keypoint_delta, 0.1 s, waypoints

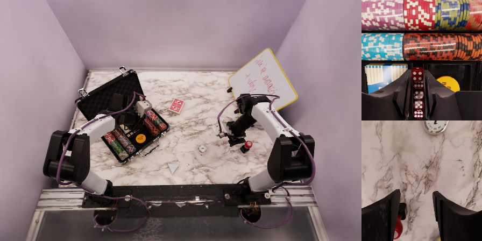R 241 792 370, -44 88 -19, -39 0 92, 48. L -183 836 471, 48 76 43, 66 1 -75, 16. Camera 889, 2 86 51, 100 -2 0

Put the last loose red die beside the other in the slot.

R500500500499500504503500496 L499501497508503486490504505
